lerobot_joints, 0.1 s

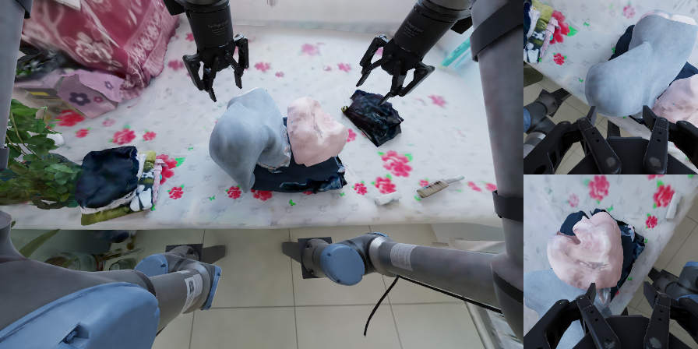R joints -80 -86 -70 -114 91 72, 444 -352 489, 0 2 -100, -88 -47 -1, 76. L joints -105 -96 -59 -115 89 -53, 448 42 491, 0 -2 -100, 60 -80 1, 75. Camera 91 -26 761, 40 -5 -92, -5 -100 3
{"right_j1.pos": -79.5, "right_j2.pos": -85.9, "right_j3.pos": -69.8, "right_j4.pos": -113.8, "right_j5.pos": 91.1, "right_j6.pos": 71.6, "right_grip.pos": 87, "left_j1.pos": -105.0, "left_j2.pos": -96.3, "left_j3.pos": -58.7, "left_j4.pos": -115.0, "left_j5.pos": 89.4, "left_j6.pos": -52.9, "left_grip.pos": 86}

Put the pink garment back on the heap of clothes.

{"right_j1.pos": -81.6, "right_j2.pos": -85.0, "right_j3.pos": -66.4, "right_j4.pos": -118.5, "right_j5.pos": 90.1, "right_j6.pos": 69.6, "right_grip.pos": 100, "left_j1.pos": -102.9, "left_j2.pos": -94.1, "left_j3.pos": -56.7, "left_j4.pos": -119.3, "left_j5.pos": 90.4, "left_j6.pos": -50.8, "left_grip.pos": 100}
